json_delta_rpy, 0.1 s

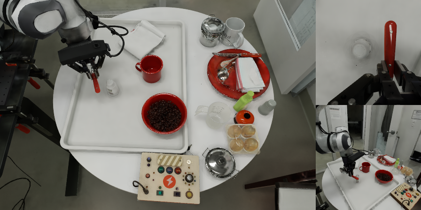R 434 20 110, 5 -20 -98, -96 -26 0, 13. Camera 643 -440 741, 2 45 -89, 100 -7 -1

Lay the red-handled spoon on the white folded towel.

{"arm": {"position": {"x": 6.1, "y": 8.0, "z": 2.3}, "rotation": {"roll": 0.0, "pitch": 0.0, "yaw": -1.4}, "grip": 0.00}}
